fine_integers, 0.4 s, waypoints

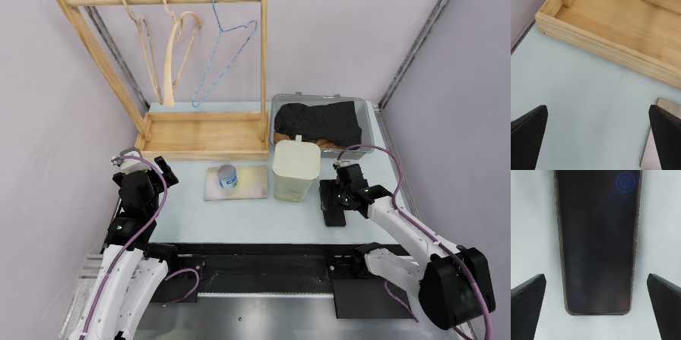R 213 -256 59, 48 1 -88, 3 -100 1, 88. L 246 344 222, 90 33 -29, 37 -92 13, 88. Camera -121 12 855, 51 2 -86, 1 -100 -2
21262,-25649,5923,-30406,-504,-7780,8760,24619,34442,22181,-23539,-5763,-17884,8760

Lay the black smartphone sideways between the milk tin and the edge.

21615,-25625,5936,-30328,-515,-7921,8760,24620,34442,22186,-23538,-5764,-17886,8760
